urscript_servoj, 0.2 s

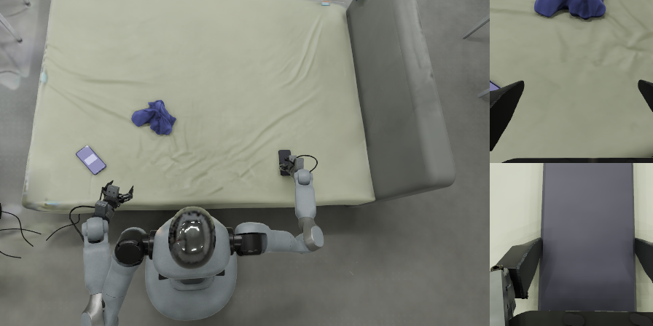R joints -67 30 21 73 48 -36 -16, 455 -571 8, 50 1 -87, 4 -100 1, 79. L joints 120 -68 -70 -137 -27 29 28, 297 331 213, 78 -22 -59, -27 -96 1, 98. Camera -7 1 1723, 26 -17 -95, -4 -98 17
servoj([-1.1680, 0.5278, 0.3665, 1.2800, 0.8439, -0.6203, -0.2800]) # right
rq_move(50) # right
servoj([2.1023, -1.1937, -1.2244, -2.3885, -0.4736, 0.5007, 0.4937]) # left
rq_move(0) # left

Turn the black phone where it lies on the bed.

rq_move(0) # right
